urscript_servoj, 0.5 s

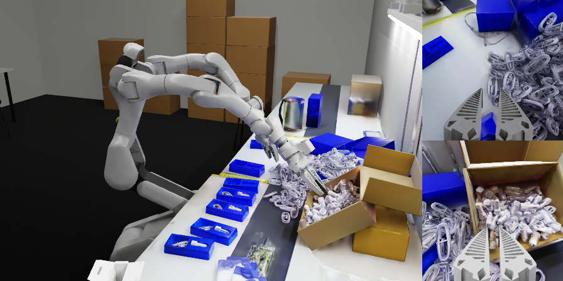R joints 29 -19 -139 -69 160 14 -49, 640 -274 109, 63 -37 -68, -51 -86 0, 28. L joints -29 25 125 -88 -169 -16 63, 492 166 66, 36 25 -90, 58 -81 0, 45. Base. Camera 268 -1697 836, -5 94 -34, 100 5 0
servoj([0.5068, -0.3252, -2.4229, -1.2067, 2.7971, 0.2404, -0.8471]) # right
rq_move(196) # right
servoj([-0.4989, 0.4311, 2.1776, -1.5406, -2.9514, -0.2817, 1.1056]) # left
rq_move(160) # left
set_base([0.000, 0.000, 0.0000])

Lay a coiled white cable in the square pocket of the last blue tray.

servoj([0.4014, -0.3154, -2.3260, -1.0369, 2.7529, 0.1245, -0.8507]) # right
rq_move(199) # right
set_base([0.000, 0.000, -0.0005])
